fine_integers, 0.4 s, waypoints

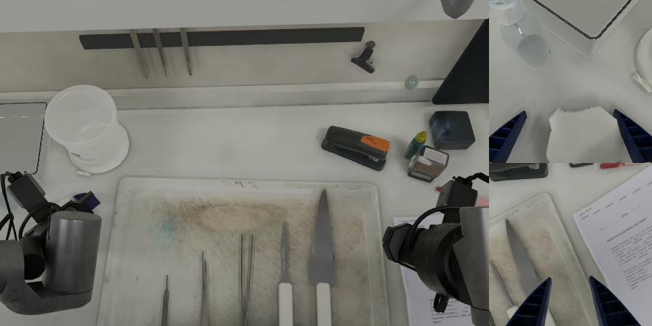R 300 -248 136, 33 -2 -94, -44 -89 -13, 43. L 412 355 20, 49 42 -77, 66 -75 0, 101. Camera 124 9 881, 41 -1 -91, -4 -100 0
30008,-24809,13611,-29578,7170,-5052,4318,41164,35474,1978,-25710,-9630,-9379,10065

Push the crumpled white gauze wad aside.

29991,-24823,13604,-29576,7182,-5056,4426,41212,35325,1989,-25712,-9644,-9346,10219
